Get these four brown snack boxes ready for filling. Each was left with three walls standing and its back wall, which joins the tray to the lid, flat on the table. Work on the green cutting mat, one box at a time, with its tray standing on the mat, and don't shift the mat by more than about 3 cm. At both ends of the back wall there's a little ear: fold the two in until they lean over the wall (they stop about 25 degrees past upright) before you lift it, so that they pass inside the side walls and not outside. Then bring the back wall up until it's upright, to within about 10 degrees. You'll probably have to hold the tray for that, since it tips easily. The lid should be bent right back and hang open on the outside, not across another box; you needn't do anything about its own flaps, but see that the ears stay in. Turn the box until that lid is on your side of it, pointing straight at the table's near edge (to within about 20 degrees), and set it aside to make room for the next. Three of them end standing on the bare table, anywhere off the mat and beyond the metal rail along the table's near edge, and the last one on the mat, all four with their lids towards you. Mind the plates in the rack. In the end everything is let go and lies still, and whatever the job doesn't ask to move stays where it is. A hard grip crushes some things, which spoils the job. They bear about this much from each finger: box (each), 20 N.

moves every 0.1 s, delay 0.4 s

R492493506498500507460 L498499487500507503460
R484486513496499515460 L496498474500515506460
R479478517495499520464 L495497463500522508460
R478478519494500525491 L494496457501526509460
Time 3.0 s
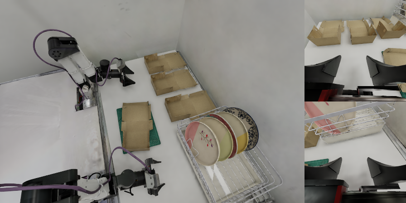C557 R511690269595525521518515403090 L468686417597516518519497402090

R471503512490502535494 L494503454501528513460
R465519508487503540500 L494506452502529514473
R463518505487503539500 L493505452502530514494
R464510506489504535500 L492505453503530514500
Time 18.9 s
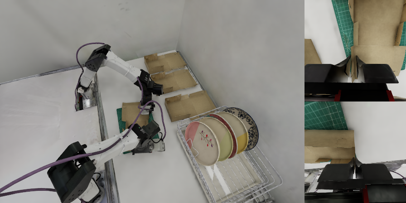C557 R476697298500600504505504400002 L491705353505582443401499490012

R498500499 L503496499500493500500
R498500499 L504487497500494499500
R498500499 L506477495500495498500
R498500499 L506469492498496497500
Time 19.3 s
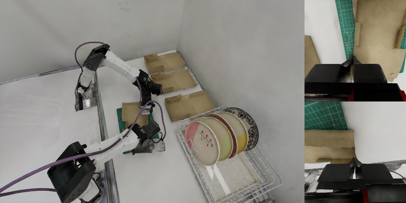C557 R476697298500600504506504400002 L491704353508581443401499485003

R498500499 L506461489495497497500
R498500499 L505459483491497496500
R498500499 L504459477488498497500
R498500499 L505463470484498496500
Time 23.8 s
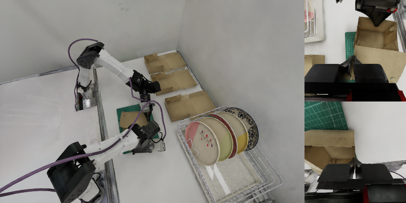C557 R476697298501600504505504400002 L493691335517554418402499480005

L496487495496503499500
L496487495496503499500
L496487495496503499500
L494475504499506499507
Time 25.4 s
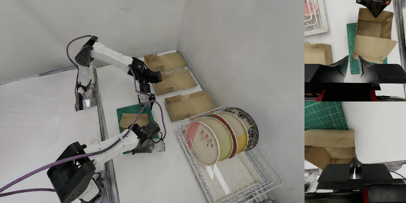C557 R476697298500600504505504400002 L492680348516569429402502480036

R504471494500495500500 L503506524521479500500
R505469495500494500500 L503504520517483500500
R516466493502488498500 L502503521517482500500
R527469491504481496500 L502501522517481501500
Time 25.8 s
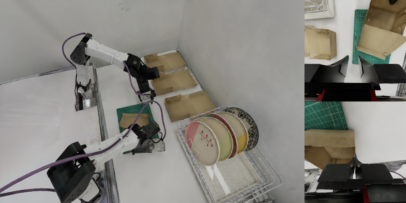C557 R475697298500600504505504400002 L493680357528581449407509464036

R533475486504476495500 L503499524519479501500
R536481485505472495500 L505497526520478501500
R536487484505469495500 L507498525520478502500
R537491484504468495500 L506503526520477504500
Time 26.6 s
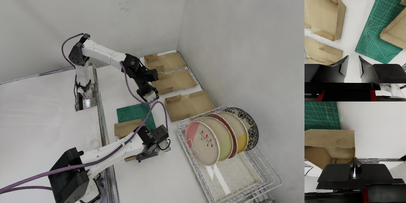C557 R482686284495600500537502407002 L495678368537592486423521439036

R541496484503468495500 L498507508486432500507
R541496484503468495500 L499506507481424498500
R541497484503468495500 L502506508478419496500
R540497484503468495500 L504507506477417496500
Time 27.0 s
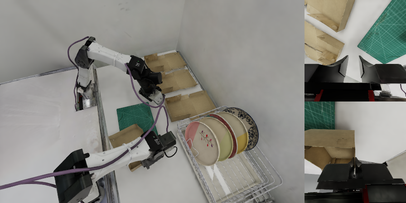C557 R488686278494600500558503419002 L495679373532595502437522425041

R540497483503468495500 L504507503476417495500
R540497483502468495500 L503507502476417495500
R540498483502468495500 L503504502475417494500
R540498483502467494500 L508496502475417491500
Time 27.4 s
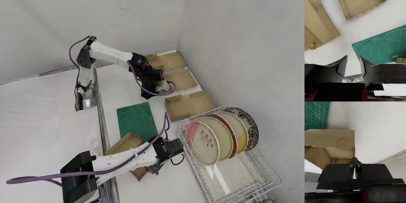C557 R496686270494600500580505440002 L494679373530595505508503400045

R540498482502467494500 L518493498481432490500
R540497482502468494500 L527493495486447492500
R541497482502468494500 L533497492490460494500
R541498482501468495500 L536500490492466495500
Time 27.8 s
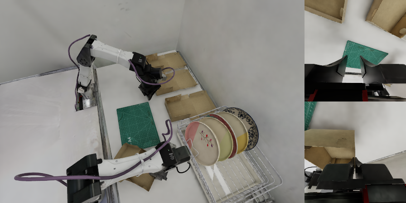C557 R503686263493600499593506465002 L492683372524597506575485435045

R540499481501468495500 L533507488493470498500
R540500481501468495500 L528513487494472500500
R537507484501472495500 L524514488495475501500
R534512488501476495500 L521512489497479500500
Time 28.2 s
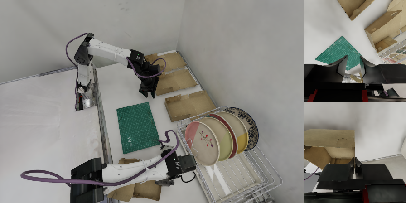C557 R510686255494600499599506492002 L500678370530595504593472478045

R532515492501480494500 L518510493498482500500
R531514496501485493500 L514510496500486500500
R527513498501490493500 L512512497501488501500
R522514499501494494500 L511515497502489501500
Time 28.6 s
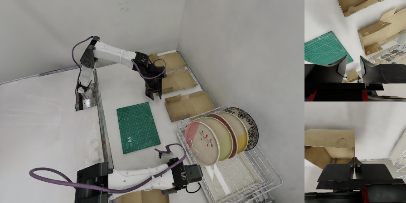C557 R515689249493600498598508517002 L508679367530595503595470503045

R518515500501496495500 L511517497502490501500
R515515500500498496500 L510518497502491501500
R515515500500499495500 L510517498503492500500
R515514500500499495500 L511515498503492499500
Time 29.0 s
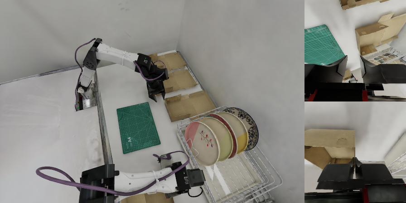C557 R519692248495600499596506529002 L512679365530595503594470516045

R515513500501499495500 L511513498503493499500
R516510500501499495500 L511511499504495498500
R515507500501500495500 L510510500504496498500
R514506500501500496500 L508510502505497499500
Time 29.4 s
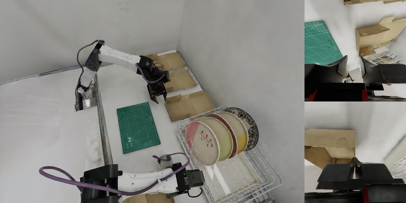C557 R519695247494600498595506530002 L513681364528596503593472523045

R513505501501500496500 L507510502505498499500
R513505501501500496500 L507510502505499499500
R512504501501500496500 L506510502506499499500
R510502501501500497500 L506509501505499499500
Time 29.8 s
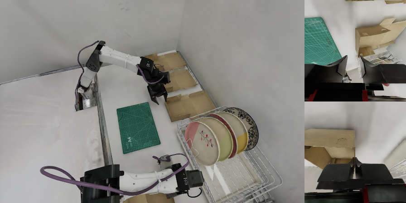C557 R520696247495600498595505531002 L514682363529596502592472527045

R507500501 L505506501504499499500
R506500501 L504501502
R505500501 L502498502
R505499501 L501498501
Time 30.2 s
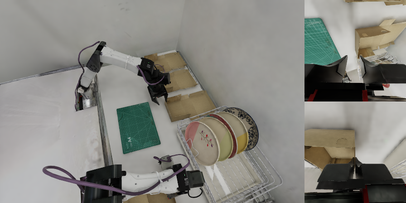C557 R521697247496600499595504531002 L514684363528596505592471527045

R504499501
R504499501
R504499501
R504499501
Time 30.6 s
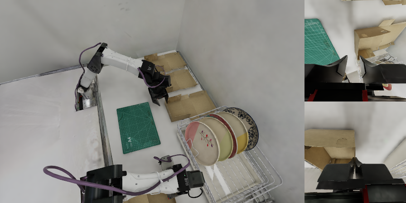C557 R521697247496600499595504531002 L516685363529595508592469526045

R504499501
R503499501
R503499502
R502499502
R502499502
R502499502
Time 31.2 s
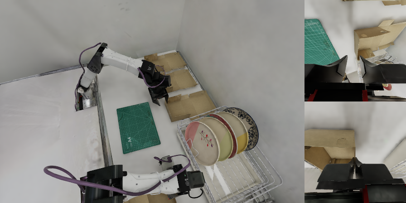C557 R522698247497600499595504530002 L516685363530595508592469526045

R502499501
R501499501
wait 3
R500500501500500500527 L507508499
R500499501500500500527 L515517498
R497484500504500502530 L519527499500500500495
R491470499507501506510 L517538501500500501495
R490468498507501507506 L511534503500500501490
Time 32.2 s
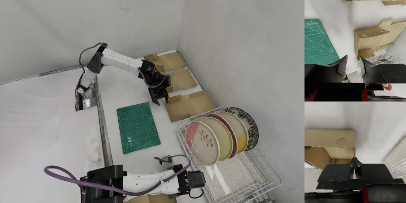C557 R523697247499600499595502531006 L516685363530595508592469526045

R483465499509502508500 L510525503500500500491
R475468501510502510500 L508519505500500500493
R472468504511502511500 L506519506
R474468504510502510500 L504520506
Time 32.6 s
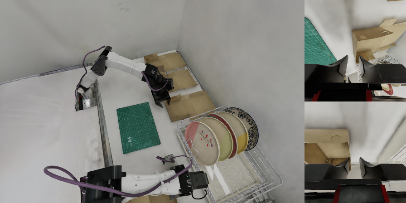C557 R527694248502600504595496531035 L520691362529595508592470526040

R476474503507502508500 L503517506
R473480505507503508500 L503513505
R472484506507504507500 L501511505
R473483506507505506500 L501511505
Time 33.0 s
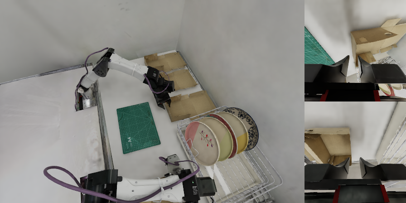C557 R527685249499599515596497529035 L522695362530595507591469526032

R474483506507506505500 L500511505
R474484506506507506500 L500511505
R473487506506507506500 L500510505
R472490505506507507500 L499508504
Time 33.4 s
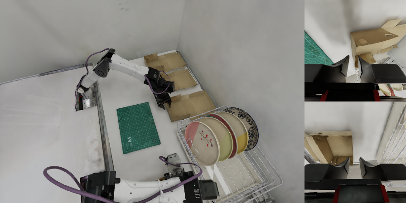C557 R525683250496598522596498528035 L523695362531595507591469527032

R473491503504506507500 L498505502
R474493501503505507500 L498503500
R475495500501504508500 L497502499
R475496500501504508500 L498501499
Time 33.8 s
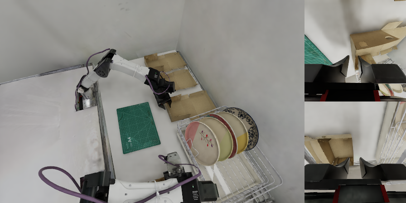C557 R524680252498596527597495525035 L523697363530595507591469527032

R475496499500504508500
R476496499500504507500
R479496499500503506500
R485497499500502505500
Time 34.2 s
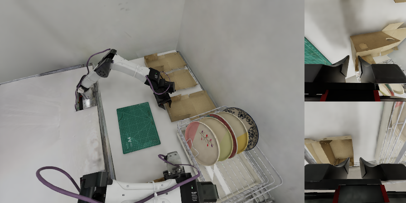C557 R523679253498596529597495523035 L523698363529595508592470526032

R492499499500501503500
R496502499
R499502500
R501502500
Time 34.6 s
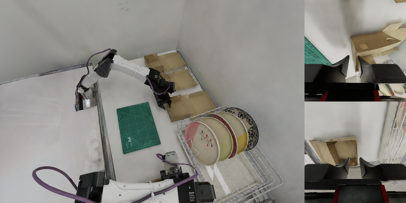C557 R518678253495595530598499520035 L523698363529595508592470526032

R502501500
R502501500
R502501500
R502501500
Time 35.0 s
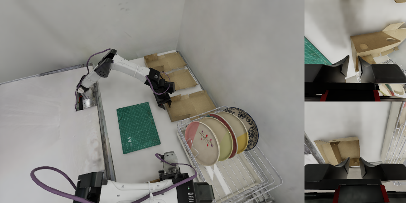C557 R517678253493595530598501520035 L523698363529595508592470526032

R502501500
R502501500
R502501500
R502501500
R494497508506504500500 L499499500500500500495
R486493515513509501500 L499499500500500500495
R478489522518514501500 L492487501500501501490
R477482525521517499500 L484474502499503502490
R486482521517513497500 L485474501499503501490
R490484521516512496500 L481461502499504501490
R491487520516512497500 L479450503499504500491
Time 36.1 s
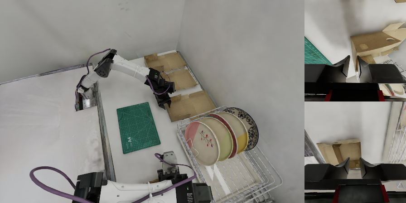C557 R514679254491593535599503516035 L523698363529595508592470526027

R489491519516512498500 L478449504499504500493
R489487520516512497500 L476446505499504500495
R492485519516512495500 L477448505499504500495
R493486519515511496500 L479453505499504500500
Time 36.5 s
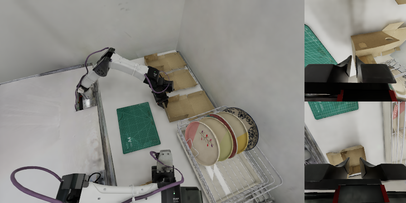C557 R507675260497586551600501503035 L518694364525597506594474524010

R495488516513509496500 L483458505499503500500
R501491512509506497500 L488461505499503499500
R503494508506504497500 L491463505499502498500
R505496505504503498500 L492465505499502497500
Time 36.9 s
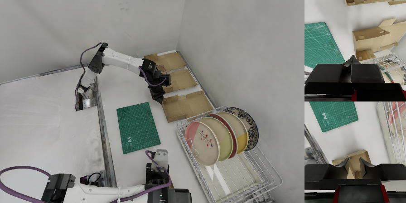C557 R501673265505579561600500492035 L511683364523597505595477521000

R504497504503502498500 L493467505499501497500
R504497503503501498500 L495467505499501496500
R503497503503501498500 L496468505499501495500
R503497502 L496469505499501495500
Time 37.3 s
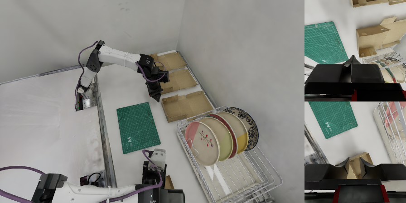C557 R500671267508575565599500488035 L507678364520598504596480518000

R502498501 L496469506499501496500
R501499501 L498472505499501496500
L500475505499500496500
L501479505499500496500
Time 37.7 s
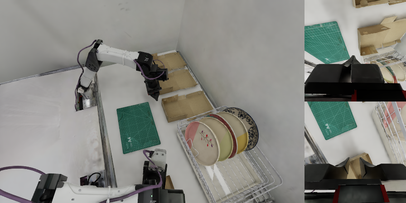C557 R501671267509574567599500487035 L505675364519598504597480517000

L501481505499500496500
L502480505499499495500
L503480505499499495500
L503481505499499495500
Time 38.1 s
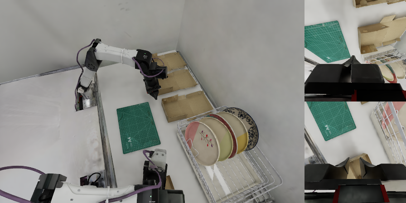C557 R501670268510573567599499486035 L504673364519598504597481516000

L502484504499500496500
L501492502
hold
L500504499
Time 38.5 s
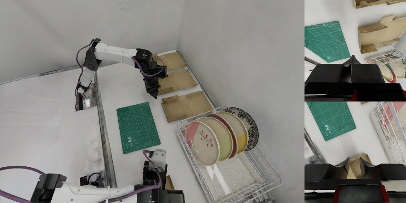C557 R501670268510573567599499486035 L505671365520598503597480517000

L500505499
L500505499
L500505499
L500505499
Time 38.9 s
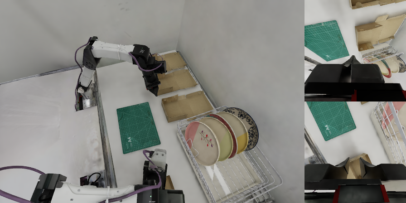C557 R501670268510573567599499486035 L505667366524597503596476517000

L500505499
L500504499
L500504499
L500504499
L500504499500500501539
L500504500500500501539
L500504499500500501532
L500504499
L500504499
L500504500
L500503500
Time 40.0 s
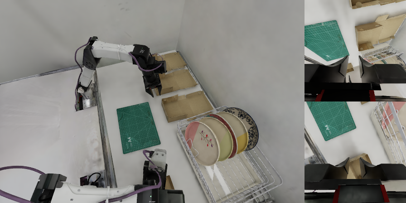C557 R501670268510573567599499486035 L505667366523597502596476517038

L506514499500497499505
L513526498500495499505
L519539497501492498500
L525544496501490497500
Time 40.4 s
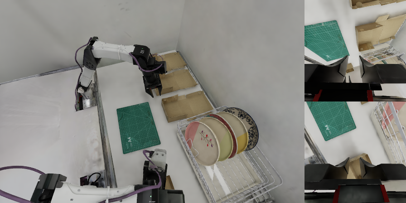C557 R501670268510573567599499486035 L505668365523597502596477517039

L522533497501491496500
L522528499501492495500
L520524499501494495500
L516518500501495495500
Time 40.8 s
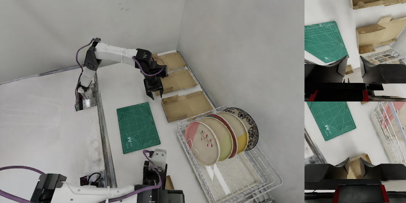C557 R501670268510573567599499486035 L507675365521598503596479519044

L513522501502496497500
L511522502502497497500
L511521502502497497500
L509520502502497498500
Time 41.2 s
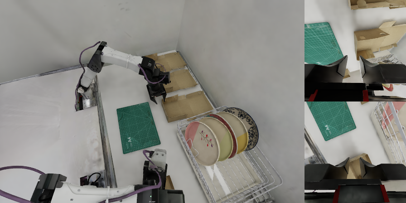C557 R501670268510573567599499486035 L512685365523597504594477525044

L508515501501498498500
L507512501501498498495
L506511502501498498495
L505511502502498498490
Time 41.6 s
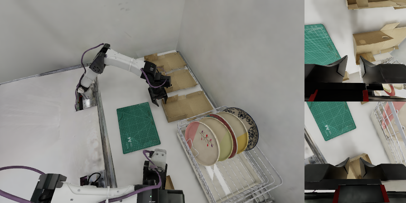C557 R501670268510573567599499486035 L514691365523597504594477525044

L505513503502498499493
L504513503502498499494
L504512504
L504508504502498498500
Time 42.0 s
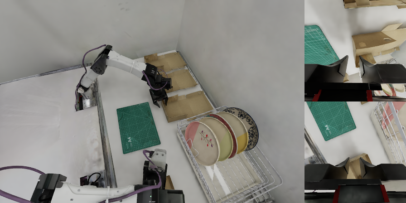C557 R501670268510573567599499486035 L516694364524597504594476525038

L503505504502498498500
L503503504501498499500
L502503504
L502503504
